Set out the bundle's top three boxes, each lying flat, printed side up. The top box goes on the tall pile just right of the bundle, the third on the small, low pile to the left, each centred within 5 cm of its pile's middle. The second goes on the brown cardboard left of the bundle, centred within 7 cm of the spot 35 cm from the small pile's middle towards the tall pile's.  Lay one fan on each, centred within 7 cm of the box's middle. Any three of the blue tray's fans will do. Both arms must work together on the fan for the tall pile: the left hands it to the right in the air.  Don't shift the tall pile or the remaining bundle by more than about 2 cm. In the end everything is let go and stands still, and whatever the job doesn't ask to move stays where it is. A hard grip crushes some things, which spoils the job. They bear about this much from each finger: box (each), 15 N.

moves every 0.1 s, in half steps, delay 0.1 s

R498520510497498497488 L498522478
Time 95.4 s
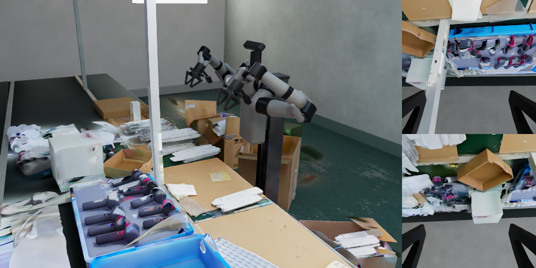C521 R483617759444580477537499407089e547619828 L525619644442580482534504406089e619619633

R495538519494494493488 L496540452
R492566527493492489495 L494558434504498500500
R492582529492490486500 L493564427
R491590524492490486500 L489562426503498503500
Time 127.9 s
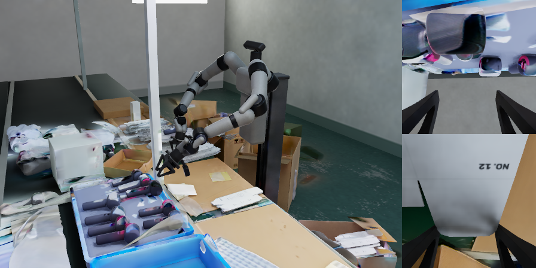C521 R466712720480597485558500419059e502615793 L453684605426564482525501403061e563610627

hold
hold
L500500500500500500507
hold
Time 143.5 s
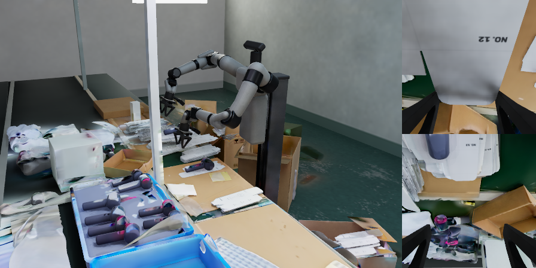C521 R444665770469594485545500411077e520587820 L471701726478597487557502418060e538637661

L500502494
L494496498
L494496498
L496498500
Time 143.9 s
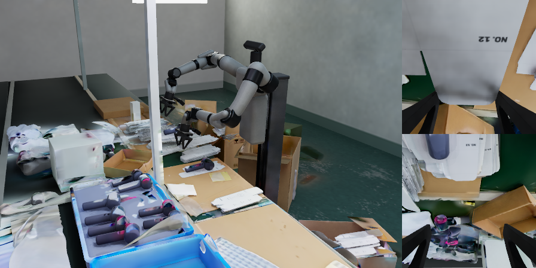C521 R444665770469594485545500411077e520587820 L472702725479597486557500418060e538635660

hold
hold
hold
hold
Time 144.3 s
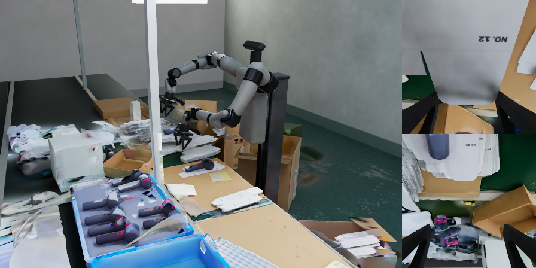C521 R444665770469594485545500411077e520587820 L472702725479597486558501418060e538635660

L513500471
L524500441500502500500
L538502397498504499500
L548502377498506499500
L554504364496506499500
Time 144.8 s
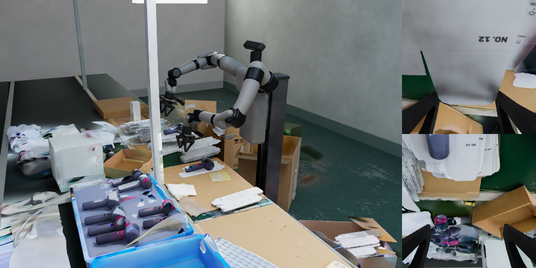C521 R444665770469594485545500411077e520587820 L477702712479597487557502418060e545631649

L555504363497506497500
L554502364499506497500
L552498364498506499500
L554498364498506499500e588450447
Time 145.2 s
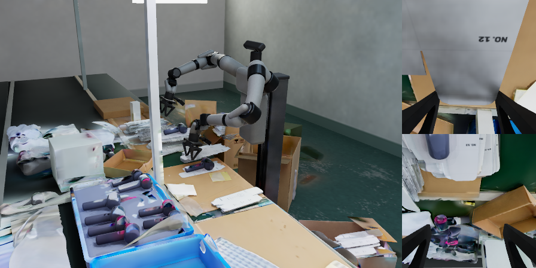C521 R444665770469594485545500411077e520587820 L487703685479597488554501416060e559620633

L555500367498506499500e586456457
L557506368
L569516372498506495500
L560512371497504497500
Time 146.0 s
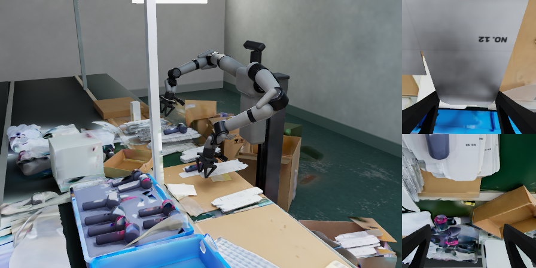C521 R444665770469594485545500411077e520587820 L505702632475596488550502413060e585602622

L577534379501502492500
L565524377
L554516377
L543526412
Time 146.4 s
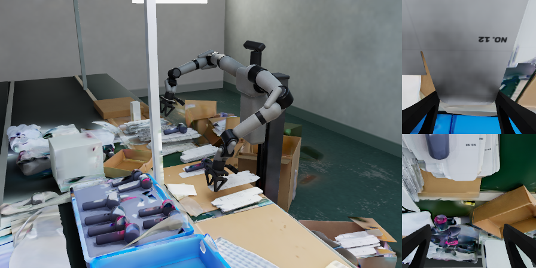C521 R444665770469594485545500411077e520587820 L515706610477597489549502413060e589600622

L540540444500500496500e508534496
L526546476501502498500e507540498
L525552490
L520554497503502499500
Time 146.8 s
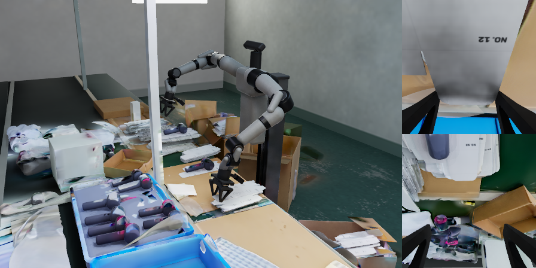C521 R444665770469594485545500411077e520587820 L521711593476596487549500413060e590605621

L511550493499500502500
L503528499499500504518
L502514505500500500518
L503504503501502498511
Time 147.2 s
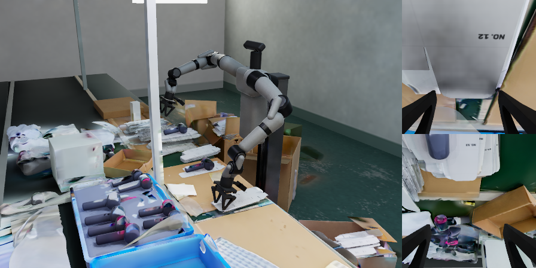C521 R444665770469594485545500411077e520587820 L523719592475596486549501413071e589610622

L503504503
L501474503
L501442503
L484422509497500503500
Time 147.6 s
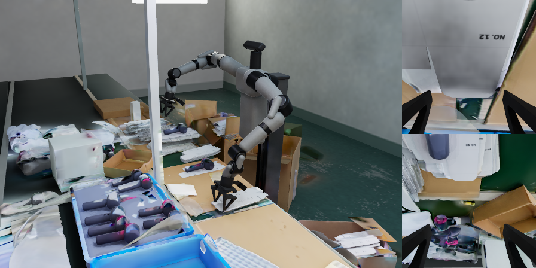C521 R444665770469594485545500411077e520587820 L523716593475596488549502413076e590609621

L467422514491500507500
L436442540488500515500
L412456555487500519500
L396464568487502523500
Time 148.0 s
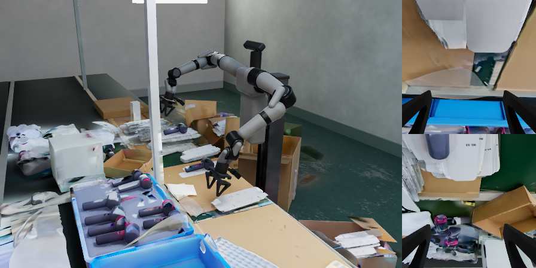C521 R444665770469594485545500411077e520587820 L516703596469593483549501413076e592600621

L390464572487502525500e492540497
L389466574487502523500e488554498
L396474575489500524500
L403482579488502521500
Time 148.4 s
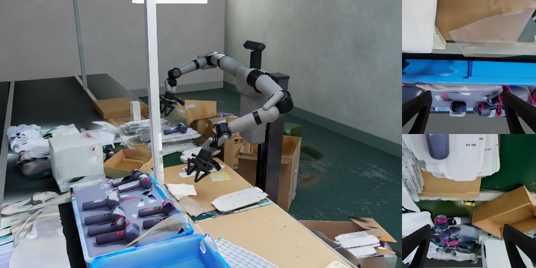C521 R444665770469594485545500411077e520587820 L491693609451584474548501412076e590605621

L395472576487502523500
L385470575489502524500
L382476565489500524500e443596534
L384500536491500518500e432598545
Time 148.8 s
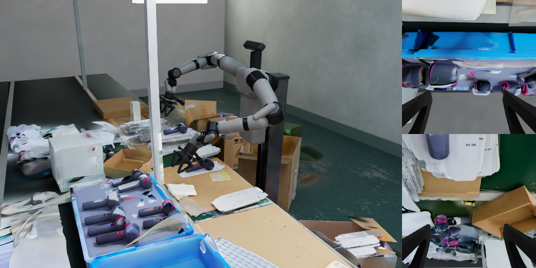C521 R444665770469594485545500411077e520587820 L468687625437571467547501412076e580620624

L395534513494500511500
L427556503
L444544503
L466516500
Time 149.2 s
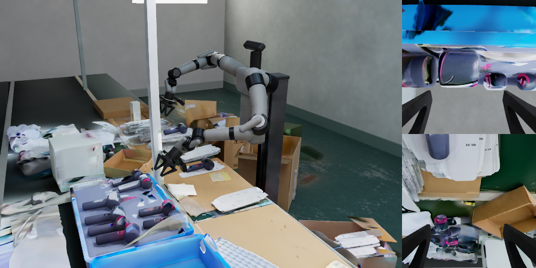C521 R444665770469594485545500411077e520587820 L449694625433565463548501412076e567635633

L486500503
hold
hold
hold
hold
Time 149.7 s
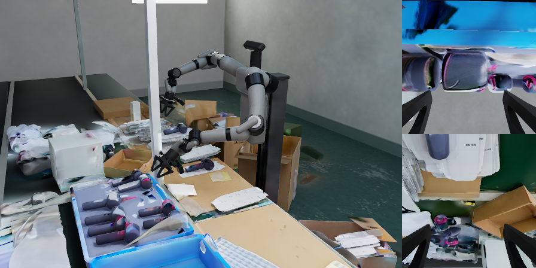C521 R444665770469594485545500411077e520587820 L447695625433564464548501412076e564636635

hold
hold
L487510495499506502500
L473518492499512502500
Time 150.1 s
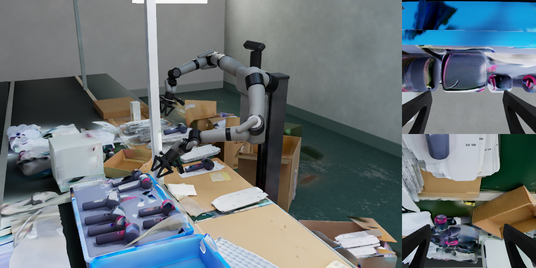C521 R444665770469594485545500411077e520587820 L446695626432564465547501411076e563636635

L468526488500506500500
L466524489
L465522496e451488524
L467522496e449480524
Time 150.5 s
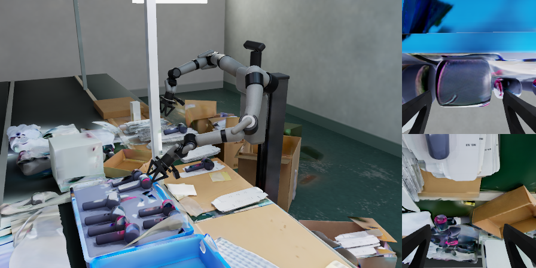C521 R444665770469594485545500411077e520587820 L440701622431564467543500410076e557636639

L477508498499500502495
L485496505501502503495
L493496506501502503490
L496498505499500502490
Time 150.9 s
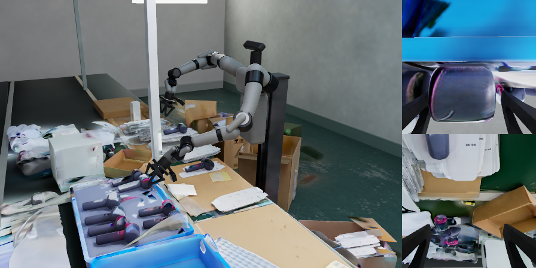C521 R444665770469594485545500411077e520587820 L437703621431564468543500410070e551634641

L499500504499500502490
L499500502500500500490
L500500500500500500490
L500500500500498500490
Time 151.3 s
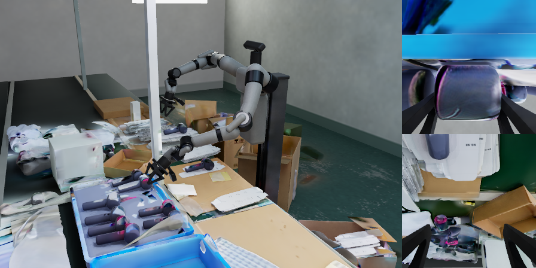C521 R444665770469594485545500411077e520587820 L437703621430564468543501410058e551634641

L499502502500500500495
L500502500500500500495
L503478503500500500495
L506458500500500500505
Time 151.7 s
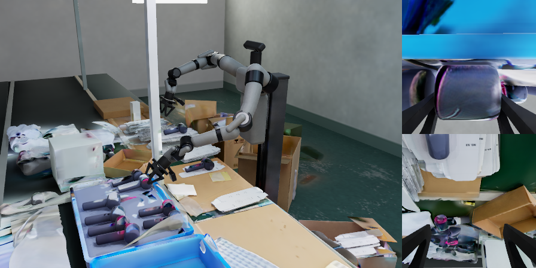C521 R444665770469594485545500411077e520587820 L437702622430564468543501410058e552633641

L518432496
L528414487
L535418485
L539430487
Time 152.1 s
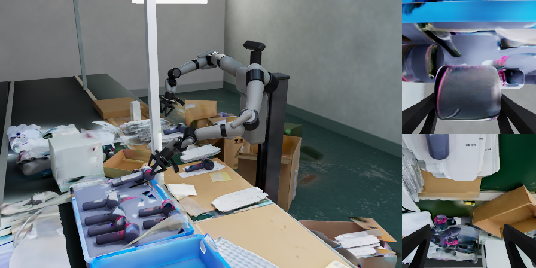C521 R444665770469594485545500411077e520587820 L440692624430565469542502409058e557630635

L528464489
L510488489
L502498494
L502498494
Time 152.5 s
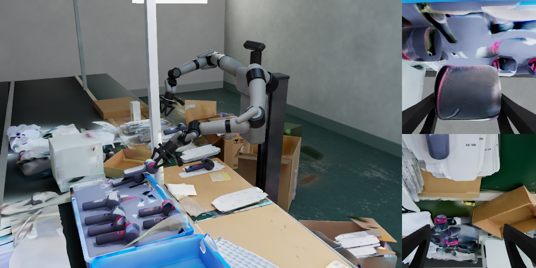C521 R444665770469594485545500411077e520587820 L445683623430564469542502409058e563625630

L500498494
L500498494
L500494496
L500494496
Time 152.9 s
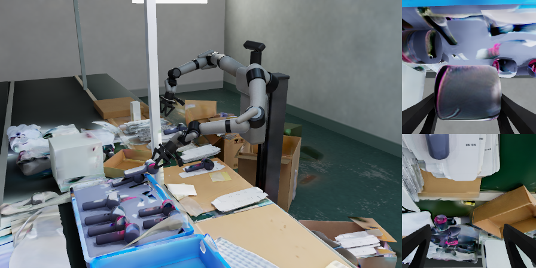C521 R444665770469594485545500411077e520587820 L445684624430564469542501409058e563625630

L500496496
L500498496
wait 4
L532500501
L564502505
L607512510
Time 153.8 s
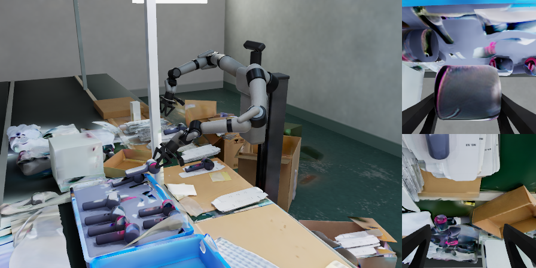C521 R444665770469594485545500411077e520587820 L448682623430564468542500409058e567623628

L634520513
L649530506
L648524497e602436482
L648524493501498496500e589424490
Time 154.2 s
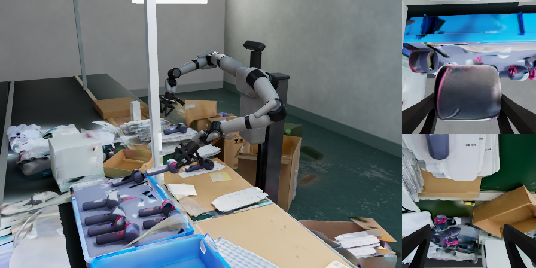C521 R444665770469594485545500411077e520587820 L474684626430564468542501409058e586612622

L647526494
L649536489503500491500
L645534487503502491500
L639528481503502492500
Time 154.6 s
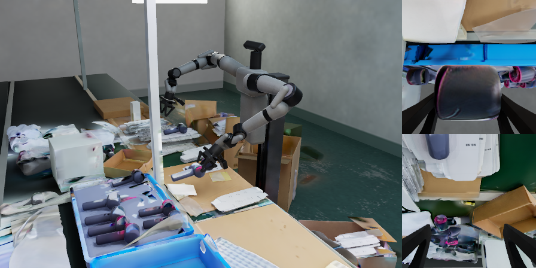C521 R444665770469594485545500411077e520587820 L503689623433567468543500410058e598595622

L635526480504502495500
L635530480505500493500
L637532480505500493500
L634534477503500492500
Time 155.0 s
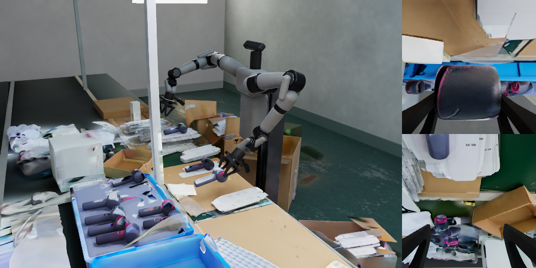C521 R444665770469594485545500411077e520587820 L529693620434569470542502409058e601583625

L625534480503502492500
L588536492504502495500
L558538500
L531540509
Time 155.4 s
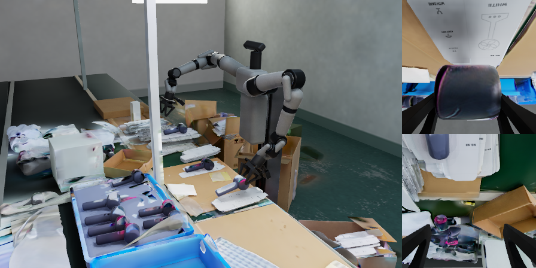C521 R444665770469594485545500411077e520587820 L551700615438573471542499409058e601582626

L522542515
L518546515
L511544510
L505528510502500501532
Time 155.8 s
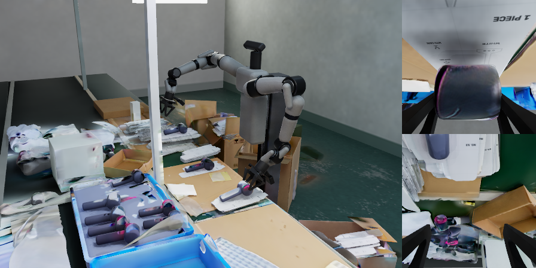C521 R444665770469594485545500411077e520587820 L554707616438573472542500409058e601589625

L507514509503498499532
L506504507502500501521
L507504505
L507472505
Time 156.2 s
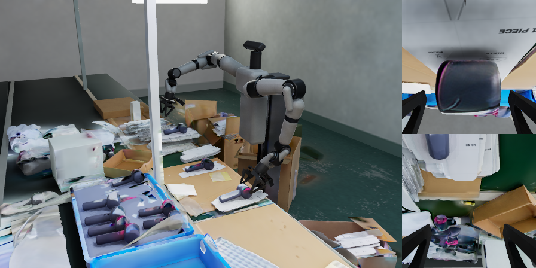C521 R444665770469594485545500411077e520587820 L554710617437573472541501409088e602590624

L509440505
L502410501507498488500
L491398495510496478500
L491410490512496473500
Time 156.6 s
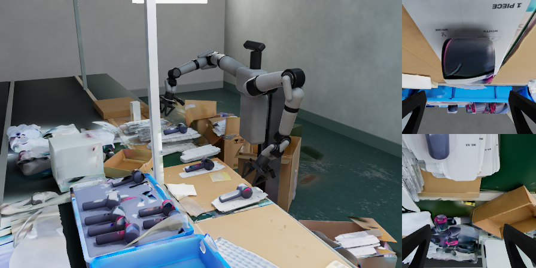C521 R444665770469594485545500411077e520587820 L556698617443578474543501410088e600578628

L495430492513496471500
L495442496516496469500
L494444500516496469500
L494450500514496473500
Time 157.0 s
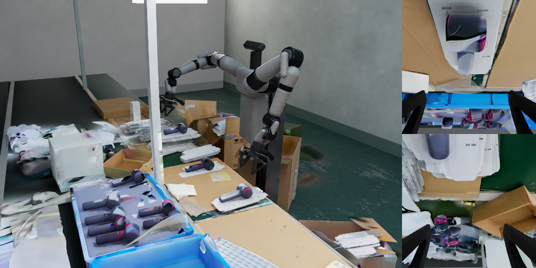C521 R444665770469594485545500411077e520587820 L554684615462591480546500411088e599559636

L494456504515496476500
L500478506510498484500
L500494506e512500502
L505504508e511504500
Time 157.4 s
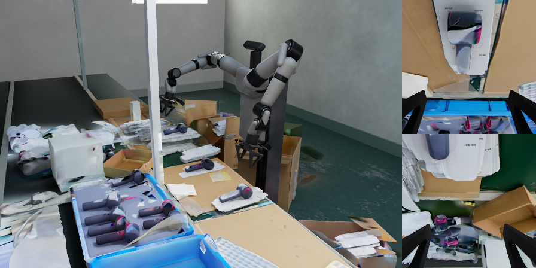C521 R444665770469594485545500411077e520587820 L552677614475596485547498412088e599554640

L502502507
hold
L500502504
L501502503
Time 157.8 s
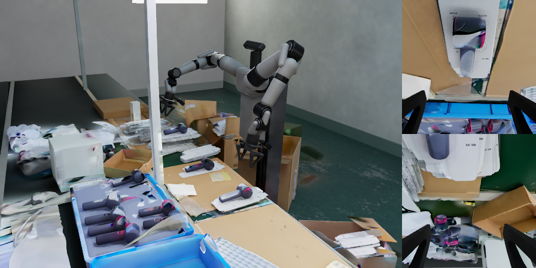C521 R444665770469594485545500411077e520587820 L553677616475596487547500412088e600554640

hold
hold
hold
hold
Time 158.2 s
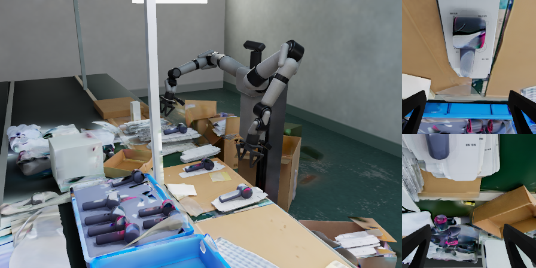C521 R444665770469594485545500411077e520587820 L553677616476596487547500412088e600554640

hold
hold
hold
hold
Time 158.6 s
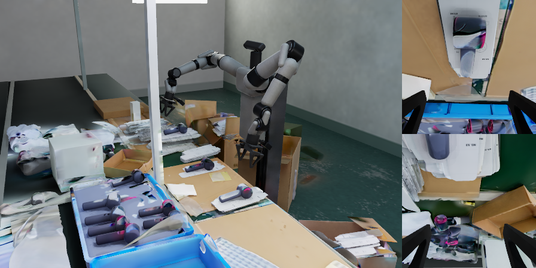C521 R444665770469594485545500411077e520587820 L553677616476596487547500412088e600554640

hold
hold
hold
hold
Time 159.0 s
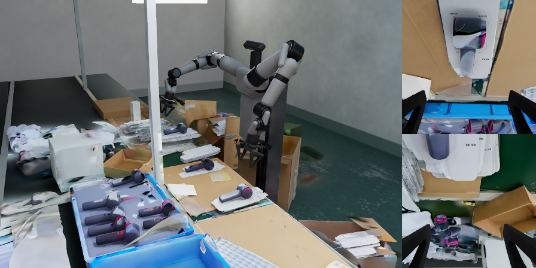C521 R444665770469594485545500411077e520587820 L553677616476596487547500412088e600554640

done
